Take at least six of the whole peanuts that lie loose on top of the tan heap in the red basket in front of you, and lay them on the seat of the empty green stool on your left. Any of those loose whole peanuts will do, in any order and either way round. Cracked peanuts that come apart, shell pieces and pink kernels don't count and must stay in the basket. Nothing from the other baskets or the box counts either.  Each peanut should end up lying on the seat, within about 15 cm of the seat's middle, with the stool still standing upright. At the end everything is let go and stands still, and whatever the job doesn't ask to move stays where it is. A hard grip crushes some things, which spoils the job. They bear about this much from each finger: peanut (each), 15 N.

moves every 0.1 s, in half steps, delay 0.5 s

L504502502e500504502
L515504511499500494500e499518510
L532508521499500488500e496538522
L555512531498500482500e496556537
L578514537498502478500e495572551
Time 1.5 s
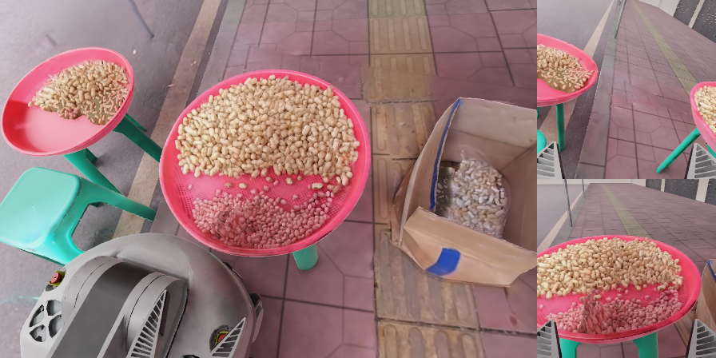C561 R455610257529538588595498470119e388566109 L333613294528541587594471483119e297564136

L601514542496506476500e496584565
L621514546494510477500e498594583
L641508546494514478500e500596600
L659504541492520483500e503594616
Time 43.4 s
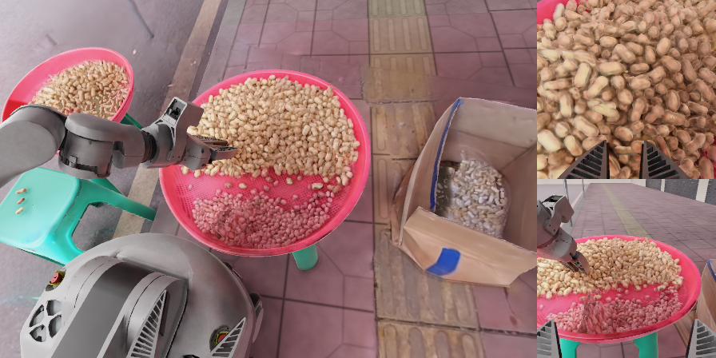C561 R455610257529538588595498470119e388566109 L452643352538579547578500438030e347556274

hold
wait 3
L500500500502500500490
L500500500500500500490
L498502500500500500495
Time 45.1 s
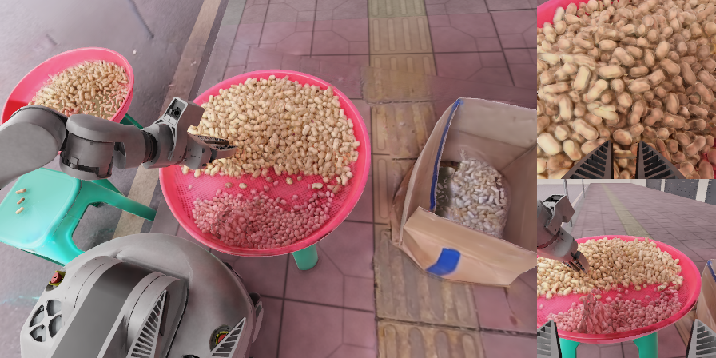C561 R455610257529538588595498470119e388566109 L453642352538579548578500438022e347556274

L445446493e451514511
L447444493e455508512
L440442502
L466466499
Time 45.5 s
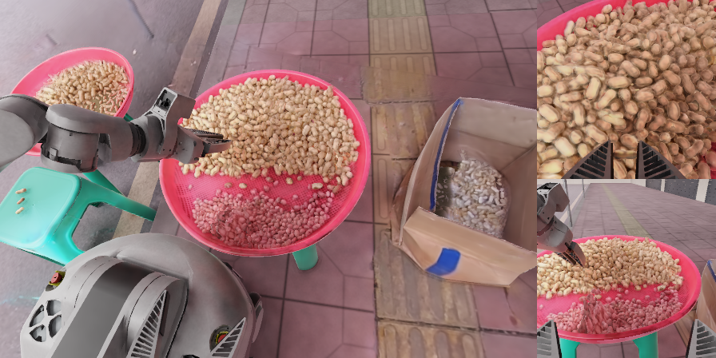C561 R455610257529538588595498470119e388566109 L449635352538578549579500438022e343558276

L489492495
L501502494
L502500496
L502500496
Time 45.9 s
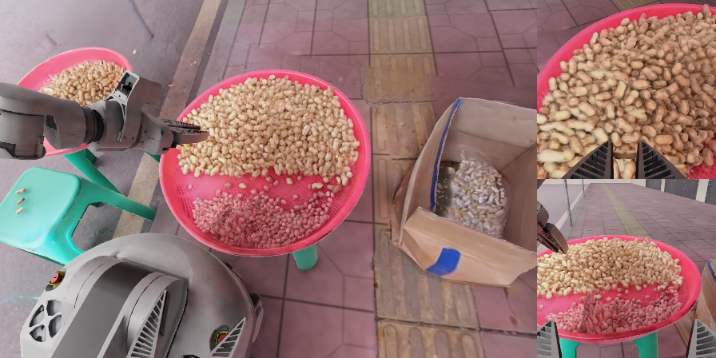C561 R455610257529538588595498470119e388566109 L438623352538579549579500438022e333562277

L502500496
L502500496
hold
hold
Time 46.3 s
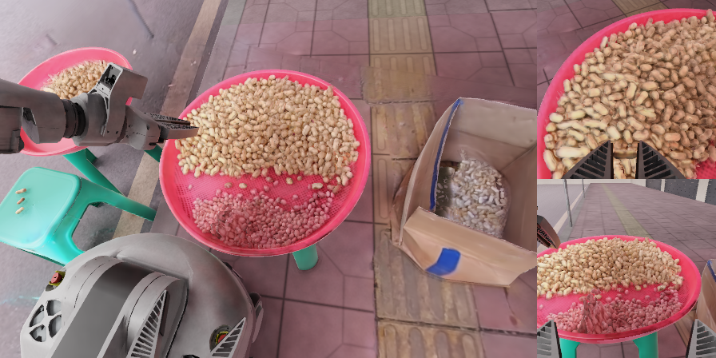C561 R455610257529538588595498470119e388566109 L435620352538579549579501438022e331563277

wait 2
L497500506500496498500e500502498
L487500527499488492500e497516492
L469504555498474484500e490534483
L442516580498462478500e483552474
L403534598498450476500e478568462
L354558609498440476500e473580448
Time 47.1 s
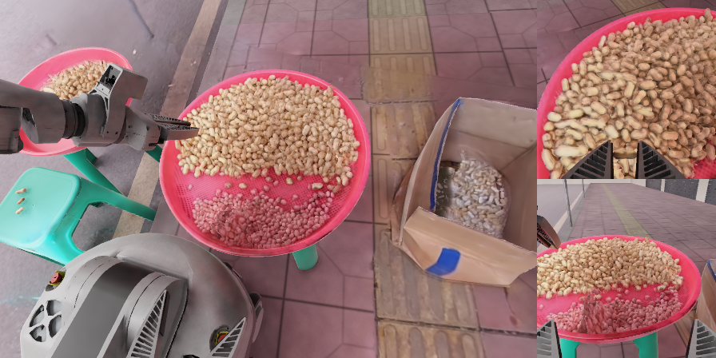C561 R455610257529538588595498470119e388566109 L435620351538579548579500438022e331564277

L301588604498432480500e467586435
L245620585497426486500e464588423
L196644552495422494500e463586413
L313596515496454500500e480552444
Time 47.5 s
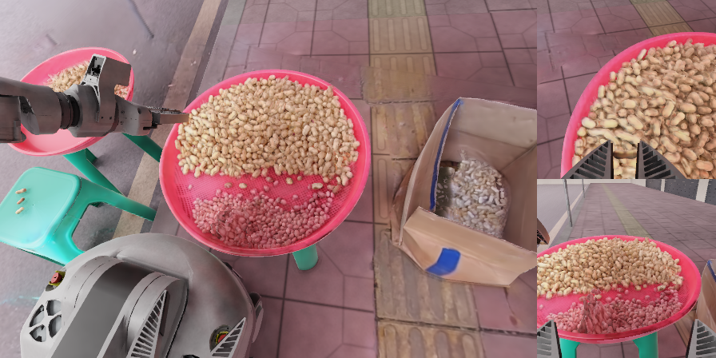C561 R455610257529538588595498470119e388566109 L428620362537576554587492452022e329569275

L298600488499456506500e480548440
L205620465499440512500e470556419
L279596462497458510500e476540438
L303584435495464513500e482534439
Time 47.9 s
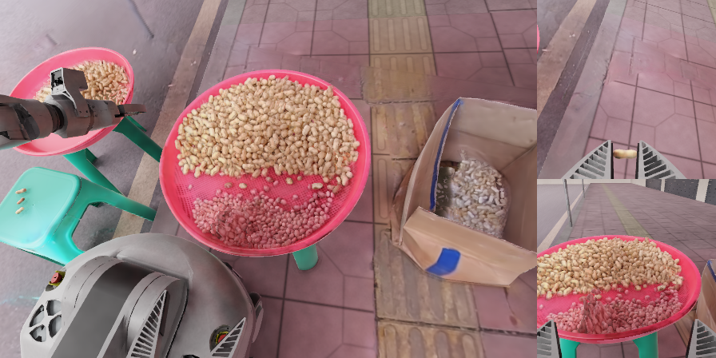C561 R455610257529538588595498470119e388566109 L379638387513572568598478504022e321587261

L244586409496456520500e479536428
L316564426498468516500e483526445
L364546427497478514500e487518453
L350536422498476516500e490516455
